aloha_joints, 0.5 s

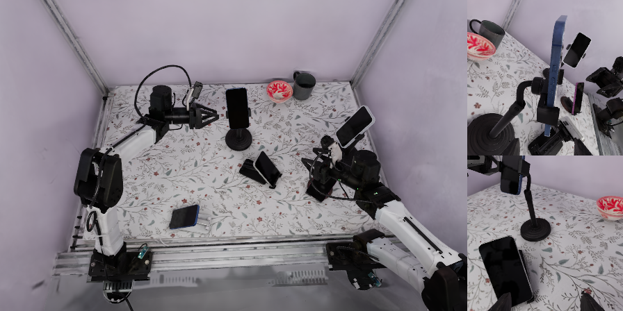R joints 17 54 27 3 -23 -4, 287 -243 186, 70 62 -36, 63 -77 -9, 57. L joints -21 119 87 10 61 -17, 443 69 217, 11 -98 -17, -80 -19 57, 47. Camera -107 32 971, 46 -3 -89, -4 -100 1
[-0.364, 2.081, 1.525, 0.183, 1.059, -0.295, 0.50, 0.292, 0.935, 0.478, 0.051, -0.408, -0.067, 0.60]

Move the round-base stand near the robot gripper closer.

[-0.364, 2.081, 1.525, 0.183, 1.059, -0.295, 0.50, 0.009, 0.712, 0.437, -0.125, -0.486, 0.051, 0.52]
